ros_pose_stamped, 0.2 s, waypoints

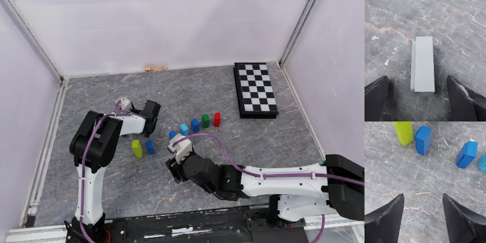R 191 23 130, 69 59 -42, 65 -76 0, 50. L 446 252 18, 54 80 -27, 83 -56 -1, 69. Camera -100 9 843, 53 -3 -85, -9 -100 -2
right_pose: {position: {x: 0.1906, y: 0.0230, z: 0.1298}, orientation: {x: -0.791, y: -0.293, z: -0.505, w: 0.185}}
right_gripper: {position: 0.0496}
left_pose: {position: {x: 0.4464, y: 0.2517, z: 0.0184}, orientation: {x: -0.705, y: -0.370, z: -0.531, w: 0.288}}
left_gripper: {position: 0.0692}

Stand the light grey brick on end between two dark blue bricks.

right_pose: {position: {x: 0.1909, y: 0.0228, z: 0.1299}, orientation: {x: -0.791, y: -0.292, z: -0.505, w: 0.184}}
right_gripper: {position: 0.0503}
left_pose: {position: {x: 0.4477, y: 0.2508, z: 0.0208}, orientation: {x: -0.705, y: -0.372, z: -0.533, w: 0.284}}
left_gripper: {position: 0.0695}
